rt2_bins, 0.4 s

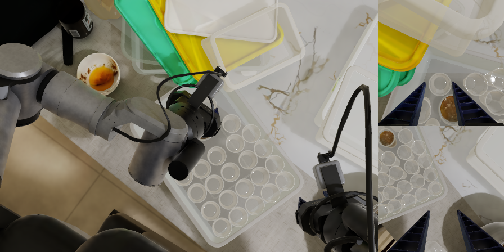R 321 -225 151, 27 26 -93, 71 -71 1, 50. L 398 63 66, 60 -6 -80, -12 -99 -1, 49. Camera 200 -5 965, 14 8 -99, 51 -86 0

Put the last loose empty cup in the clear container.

0 128 128 128 128 128 128 134 118 152 182 133 140 97 135
